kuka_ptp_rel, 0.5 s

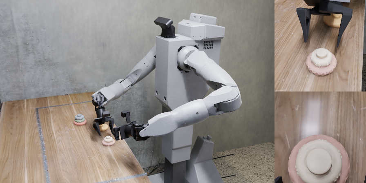R joints -42 -20 55 87 -2 -39 60, 565 139 58, -2 67 -75, 100 3 1, 74. L joints 50 79 -71 -95 63 -10 57, 537 318 157, 20 -92 -34, -98 -21 0, 89. Torso joints -275. Base. Camera 1016 1689 903, -36 -87 -34, -92 39 0

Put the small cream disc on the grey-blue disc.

R: PTP_REL {A1 0.94, A2 3.06, A3 1.36, A4 -3.48, A5 0.77, A6 1.58, A7 -1.87}
R: GRIP(72.8)
L: GRIP(89.8)
